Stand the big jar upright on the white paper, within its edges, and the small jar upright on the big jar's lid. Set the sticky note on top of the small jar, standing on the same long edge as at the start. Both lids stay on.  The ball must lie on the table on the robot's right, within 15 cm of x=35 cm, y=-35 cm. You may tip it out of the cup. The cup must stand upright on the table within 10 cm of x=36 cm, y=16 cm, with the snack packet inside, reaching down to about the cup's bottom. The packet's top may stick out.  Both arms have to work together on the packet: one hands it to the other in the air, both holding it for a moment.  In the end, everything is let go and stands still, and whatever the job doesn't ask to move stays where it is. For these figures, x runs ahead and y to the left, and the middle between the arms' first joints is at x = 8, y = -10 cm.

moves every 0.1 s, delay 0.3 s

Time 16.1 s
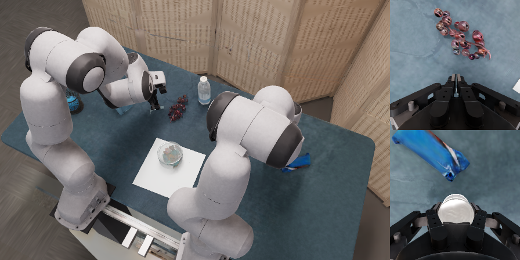C559 R572800399500600500436500423054e524654337 L455798455521598504518501402003e411653385

R442490497500490499490 L499464500500518501497
R439489497500489499490 L499475500500514500497
R439487498500489499490 L499493498500508500497
R439488497500489500490 L499498500
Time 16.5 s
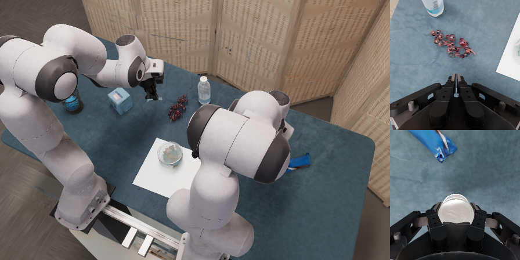C559 R554791398499600499447499415054e514648325 L454779455521598499493501400003e400648375

R439489497500489500490
R437489497500489500490
R438488498500489500490
R439488498500489501490
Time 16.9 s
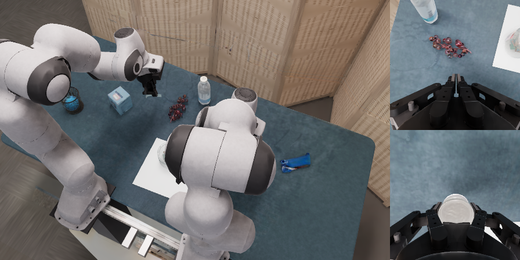C559 R528786398500600499463499407054e505646315 L454778455521598497486500401003e397647373

R439489497500489501490
R439489497500490500490
R439489497500490500490
R440488499500489500490
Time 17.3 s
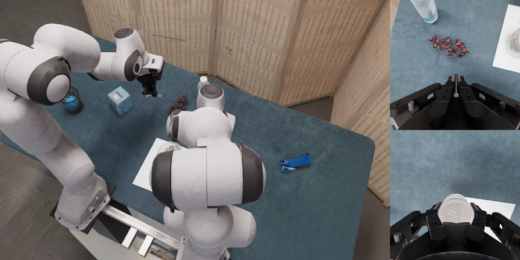C559 R501782397500600499480499402054e500646306 L454778455521598498486501401003e397647373

R451494499500491500490
R460500499500493500490
R478514499500497500490
R489523501500499500490
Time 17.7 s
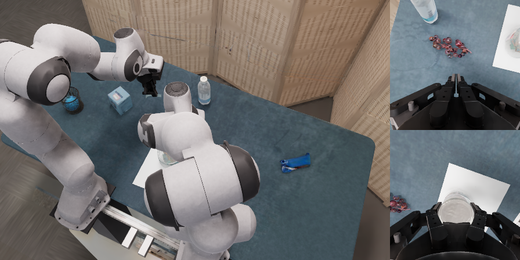C559 R477777397501600500496500400054e498646305 L454778455521598498486501401003e397647373

R499517501
R501505502
R501496501
R500498499
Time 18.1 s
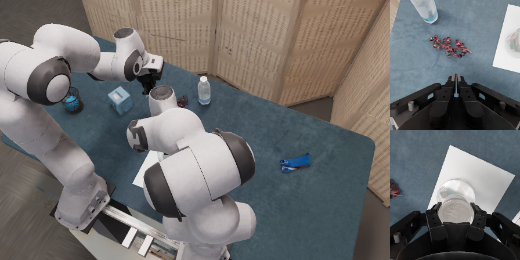C559 R470785396500600499500499400054e497646309 L454777455521598498486501401003e397647373

hold
hold
hold
hold
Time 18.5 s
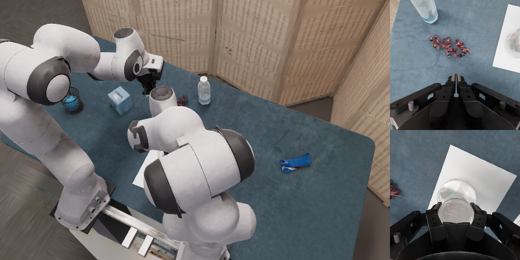C559 R470784396501600499500499400054e497646311 L454777455521598498486501401003e397647373

R501509500
R502519501501500501490
R502522501
R502517501
R501507502
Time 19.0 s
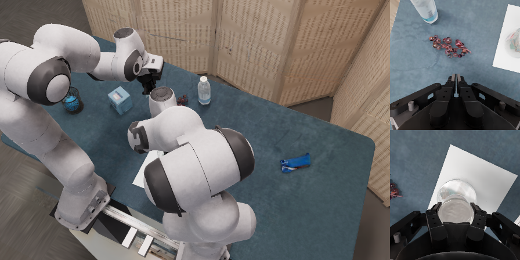C559 R470787396500600500500500400054e497647313 L454777455521598498486501401003e397647373

R500505501
R501503501
R500502501
hold
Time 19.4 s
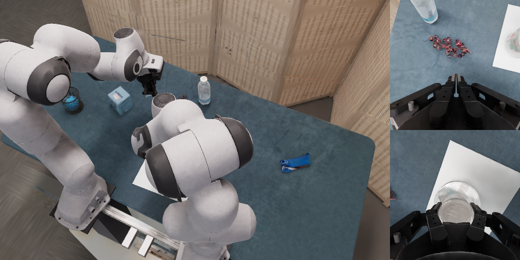C559 R471792396500600500500500400054e497647319 L454777455521598498486501401003e397647373

hold
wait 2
R500500500500500500528
R500500500500500500528
R501500500500500500528
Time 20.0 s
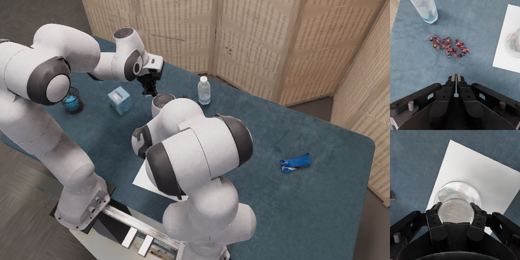C559 R471792397500600500500500400054e497647320 L454777455521598498486501401003e397647373

R501500500500500500521
R500486500500500500512
R500471499
R506458498 L504497489500505500497
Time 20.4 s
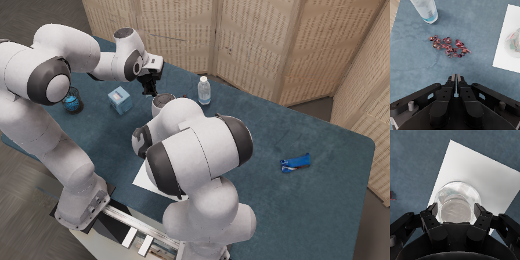C559 R471792397500600500500500400075e497647319 L454777455521598498486501401003e397647373

R513456497 L507495479500510500497
R534477497499498500500 L512491461499517501497
R549494497499496501500 L514489453500522501497
R563507496500496501500 L517487445500525500497
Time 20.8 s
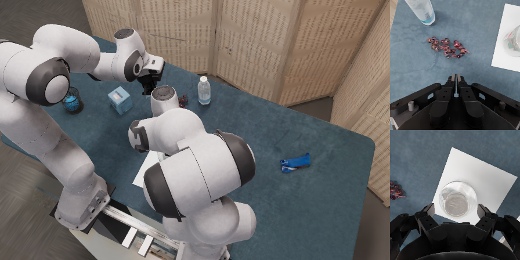C559 R473780397500600501500501400082e498646308 L455777452521598497480501402003e396647371

R566506498501496500500 L517487444500527500497
R565505497501496500500 L516487443499527501497
R564506497500496500500 L517487444500527501497
R565507497500496500500 L517487444500526500497
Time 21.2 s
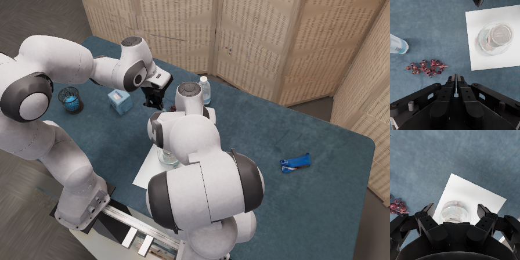C559 R498777396500600501505501400082e500646300 L463772428518598489443501418003e387646360

R565507498500496500500 L516488445499526500497
R565507499500496501500 L514493454499522501497
R565507499500496501500 L513498463499517501497
R565506499500496500500 L507512480500510500497
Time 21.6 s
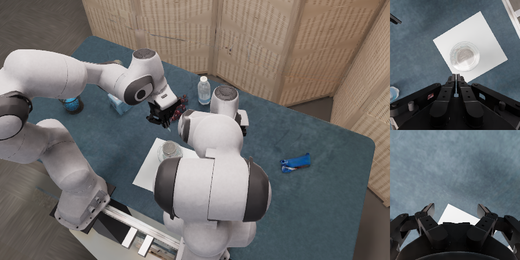C559 R525780394500600501511501401082e504646304 L470766404511598483415501447003e380647354

R564506499500496500500 L503522491500504500497
R565507499499496500500 L501518500
R565507499499496500500 L502506499
R564507499500496500500 L502496499
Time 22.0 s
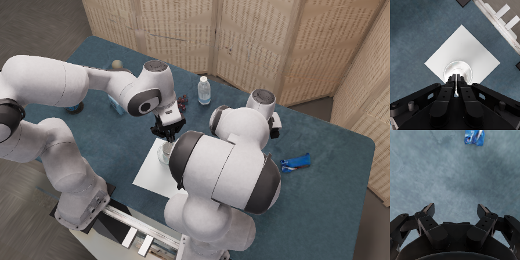C559 R553782394500600501516501401082e511646313 L473770394507598481407500462003e379647354

R564506499501496501500
R563506499500496501500
R561507500500496501500
R546505501500497501500
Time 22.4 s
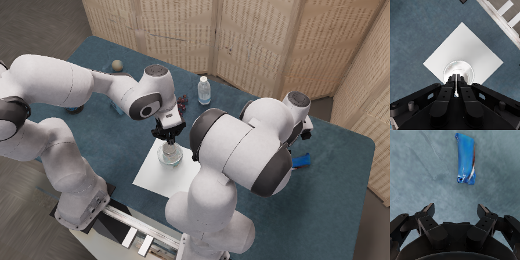C559 R581785392501600501522500402082e520649325 L473771394508598481407500462003e382647355

R535503500500498501500
R515500500
R504500501
R497500500
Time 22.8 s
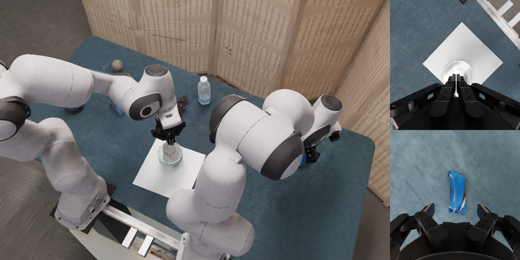C559 R602788392500600500526500403082e527653334 L473771394508598481407500462003e382647355

hold
hold
hold
hold
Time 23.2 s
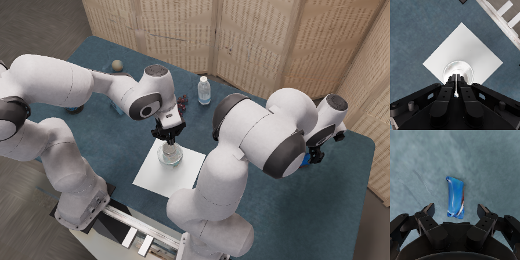C559 R603788392500600500526500404082e529655336 L473771394507598481407500462003e382647355

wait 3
R500513500 L500510500
R500525501 L500520500
R500536501 L501522499
R500537502 L501516499
R501529502 L501507499499500499497
R502525502 L500506500
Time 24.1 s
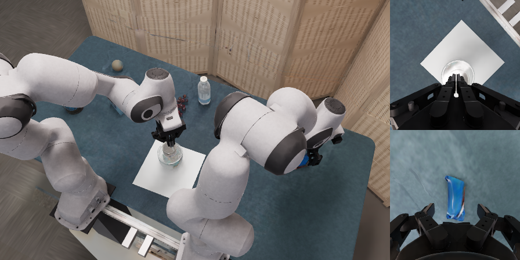C559 R603794392500600500526500404082e530656339 L473776394507598481407499462003e385646357

R502518502 L501504500
R501514502
R501509501
R501506502
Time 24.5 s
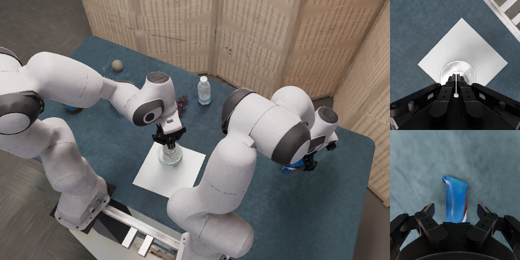C559 R603807392500600500526500404082e535662346 L473780394507598481407499462003e389646359

R501504501
R501502501
hold
hold
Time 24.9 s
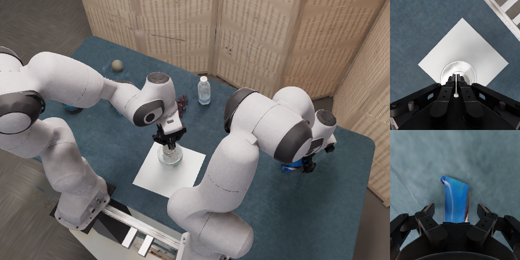C559 R603810392500600500526500404082e537663348 L474780393507598480407499462003e389646359

hold
hold
hold
hold
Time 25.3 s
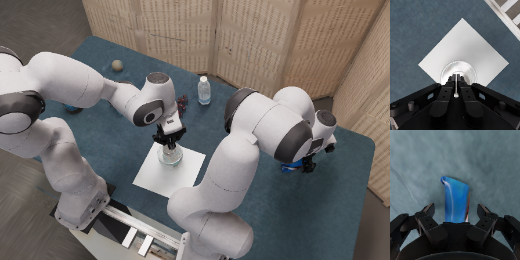C559 R603810392500600500526500404082e537663348 L474780393507598480407499462003e389646359

hold
R500502500500500500460 L500500500500500500540
R500503500500500500460 L500500500500500500540
R500502501500500500460 L500500500500500500540
R500501501500500500460 L500500500500500500540
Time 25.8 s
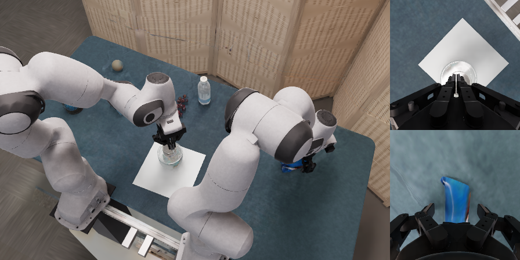C559 R603810392500600500526500404079e537664348 L474780393507598480407499462006e389646359

R500499500500500500460 L498486503500500500540
R499500500500500500460 L497472506500500500540
R499500500500500500460 L491460512499501500540
R499500500500500500460 L486460515498501500537
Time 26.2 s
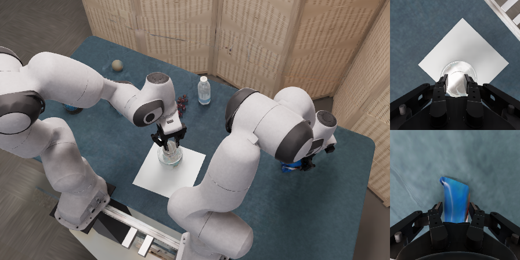C559 R603810392500600500526500404050e538664348 L474779394508598480407500462040e386646358

R499484500500500500460 L471479524496502500528
R499468501 L460495531495503500520
R495453505 L450508537493503499512
R491452508 L449508538492504498500
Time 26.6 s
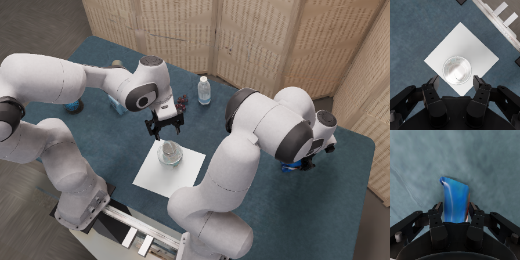C559 R603810392500600500526500404050e537663347 L469765399509597479407500463069e378647353

R482458519 L447508539492504498500
R477459527 L448509540492504499500
R473456534 L448509540492504499500
R472454536 L448508540492504499500
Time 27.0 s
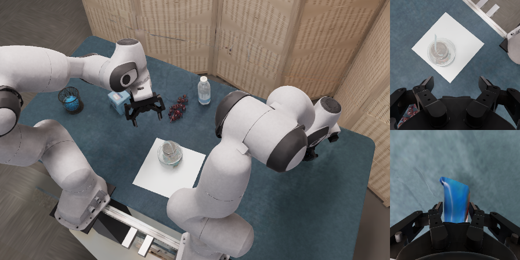C559 R599790398500600501527501404050e529655338 L446767415510594467405499468085e376648355

R473456535 L448508540492504499500
R474459534 L447508540491504499500
R481468525 L448508540491505499500
R486475518 L448508541492504499500
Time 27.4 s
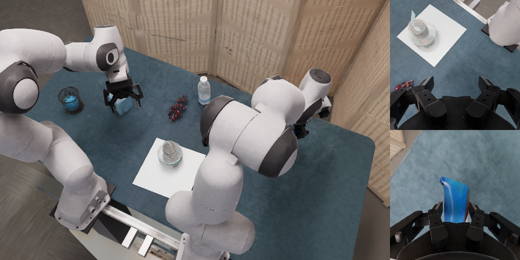C559 R586772414500600501527501404050e522652333 L424771432511589456404499473085e384647367

R495488506 L449507540492504499500
R500496500 L448508540491504498500
R503500497 L448508540491504498500
R503499498 L448508541492504499500
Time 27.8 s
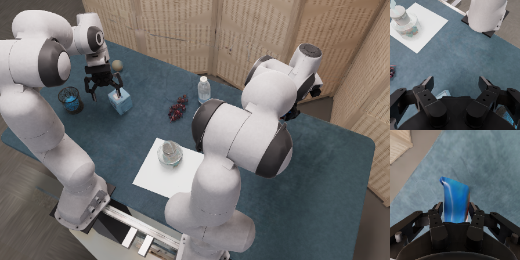C559 R579762423500600501527501404050e519650332 L401775448510583446402498480085e395651386

R502499499 L448506540492503499500
R502499499 L448505541491503498500
L449506540491504498500
L451507540492504499500
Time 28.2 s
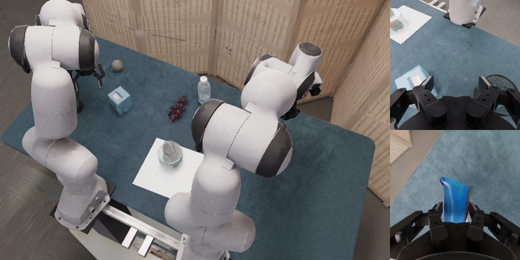C559 R580762422500600500526501404050e519650332 L382778462509577437401499485085e403662407

L462504532493503499500
L470501524494502500500e471535524
L485499512497501501500e481515510
L495498505
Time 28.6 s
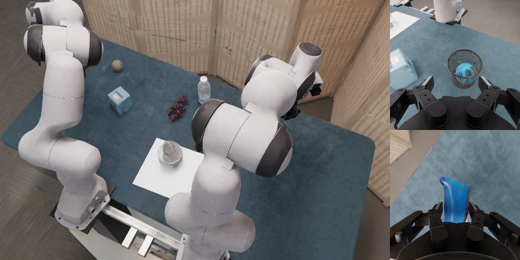C559 R580762422500600500526500404050e519650332 L359782479508569428401501490085e397681427

L501498499
hold
L498500499
L497500499
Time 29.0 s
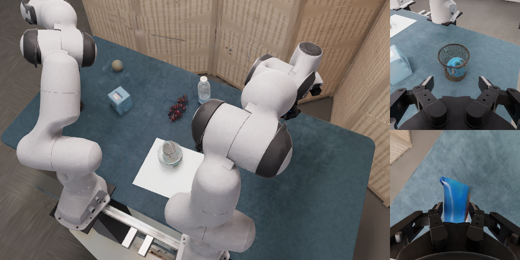C559 R580762422500600500526500404050e519650332 L356782482508567426400501491085e391688432

hold
hold
hold
hold
